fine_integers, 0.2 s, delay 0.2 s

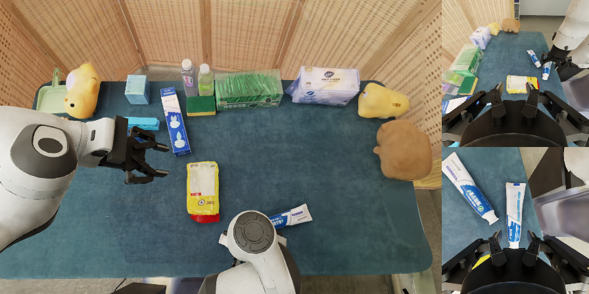R 255 -88 68, -8 -3 -100, -97 25 7, 61. L 439 138 236, 10 -71 -70, -99 -15 0, 55. Camera 263 -20 831, 35 2 -93, 8 -100 1
25464,-8767,6820,18781,-24140,-368,6072,43862,13766,23625,18991,-16368,7921,5503

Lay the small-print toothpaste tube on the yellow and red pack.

25044,-9177,3635,18771,-24172,-92,6028,43863,13766,23625,18980,-16378,7918,5528
